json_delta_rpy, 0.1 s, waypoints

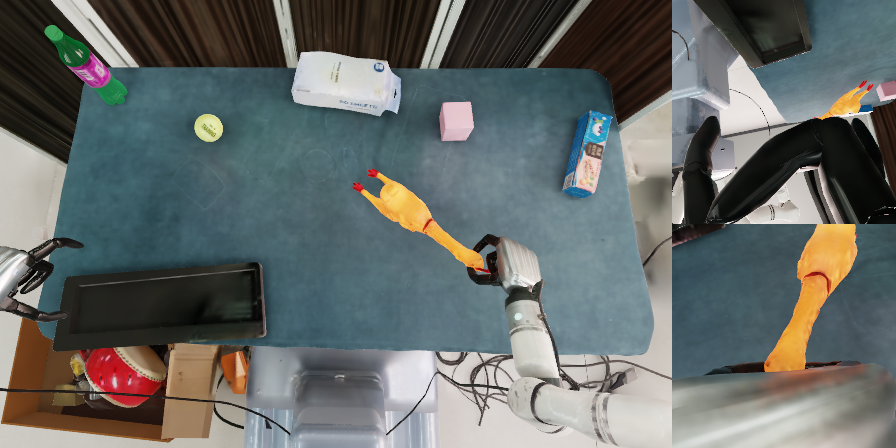R 417 -269 121, 25 67 -69, 92 -39 -5, 24, tips -15 96 116, -31 118 140, -31 76 88, -43 82 70, -59 83 59. L 369 449 268, -4 -76 -65, 97 -18 16, 104, tips 31 65 137, 45 159 139, 41 79 87, 54 82 72, 65 80 56. Camera 300 -8 899, 25 2 -97, -1 -100 -2

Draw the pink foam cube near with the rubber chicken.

{"right": {"position": {"x": 2.8, "y": -54.2, "z": -0.1}, "rotation": {"roll": -0.2, "pitch": -0.1, "yaw": -0.5}, "grip": 0.00, "thumb": {"thumb_x": -0.1, "thumb_y": -0.1, "thumb_z": 0.2}, "index": {"index_x": 0.0, "index_y": -0.1, "index_z": 0.0}}, "left": {"rotation": {"roll": -0.1, "pitch": -0.2, "yaw": 0.2}}}
